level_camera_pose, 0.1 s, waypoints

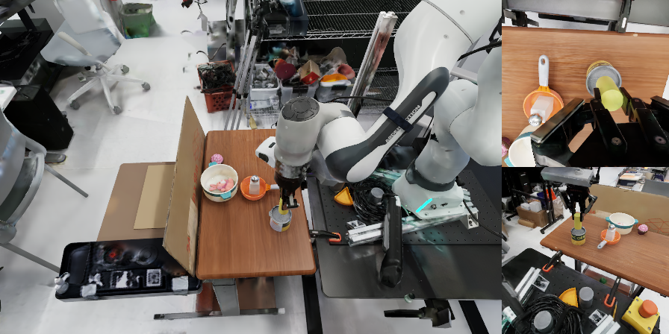R 97 699 434, 0 100 0, 12 0 -99, 30. Camera 824, 0 78 63, 100 0 0
R524675358500600500512500401030

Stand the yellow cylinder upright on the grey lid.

R523675358500600500512500401000
